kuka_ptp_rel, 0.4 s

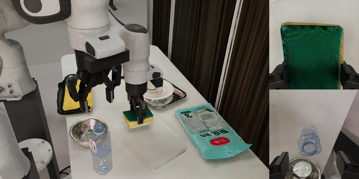R joints -10 -44 -8 -159 -6 115 11, 296 -349 279, 0 0 -100, -94 -35 0, 60. L joints -60 30 17 -113 -15 142 -83, 450 -171 65, 0 -2 -100, 9 -100 2, 59. Camera 246 -867 645, 23 81 -54, 96 -27 0

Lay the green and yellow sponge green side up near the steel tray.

L: PTP_REL {A1 -0.01, A2 3.41, A3 -0.43, A4 0.38, A5 -1.79, A6 2.81, A7 0.71}
L: GRIP(19.5)
